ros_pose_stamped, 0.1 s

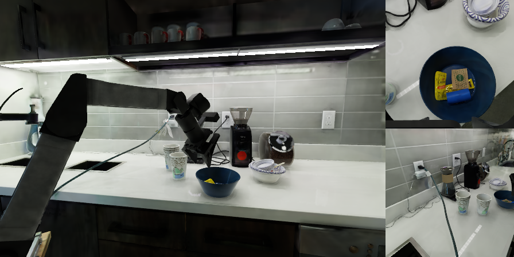R 494 41 131, 62 15 -77, 23 -97 0, 64. Camera 176 -414 315, 52 85 -11, 85 -53 -1
pose: {position: {x: 0.4937, y: 0.0408, z: 0.1306}, orientation: {x: -0.935, y: -0.110, z: -0.335, w: 0.042}}
gripper: {position: 0.0642}

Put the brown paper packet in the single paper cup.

pose: {position: {x: 0.5051, y: 0.0408, z: 0.1269}, orientation: {x: -0.933, y: -0.114, z: -0.339, w: 0.039}}
gripper: {position: 0.0647}
